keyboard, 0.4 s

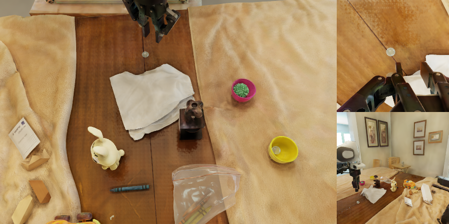R -40 447 446, -1 100 2, 86 2 -50, 34. Camera 545, 0 89 45, 100 0 0

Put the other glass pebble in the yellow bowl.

> a8 f28 w9
